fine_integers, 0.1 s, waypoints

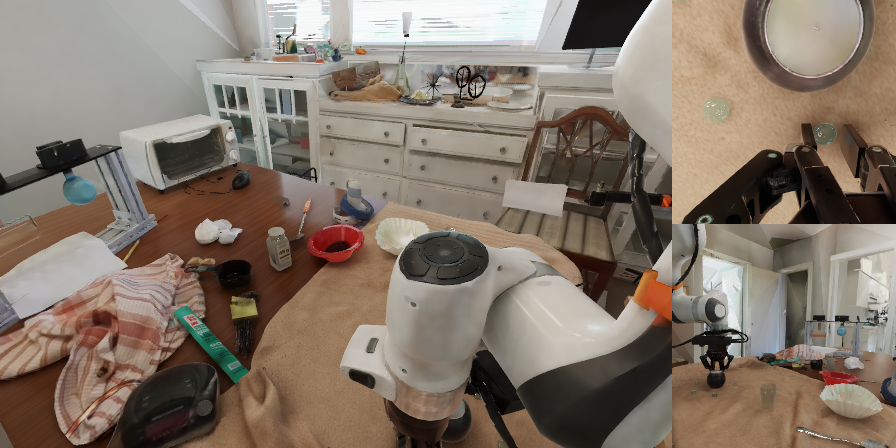R 425 297 22, 0 0 -100, -79 62 0, 26. Camera 387 525 529, 45 -72 -52, -86 -52 -3
42468,29692,2157,-13724,28229,-22,2642

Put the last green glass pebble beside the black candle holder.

42399,29575,5593,-13702,28280,-94,2691
